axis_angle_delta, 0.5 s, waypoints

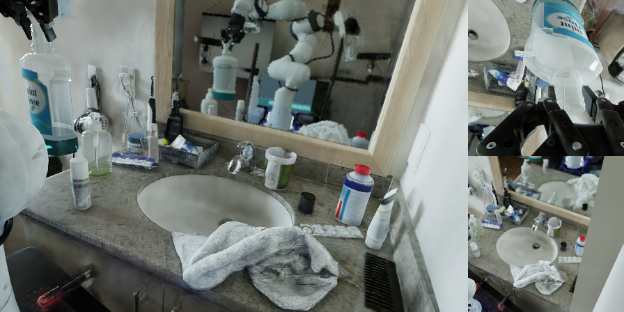R 286 302 366, 42 14 -90, -39 92 -3, 38. Camera -52 -369 400, 81 45 -37, 52 -85 11

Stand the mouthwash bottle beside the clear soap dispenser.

position: 0.3 0.4 -6.2; rotation: 0.68 -0.23 -0.70 3.5; gripper: 0.0
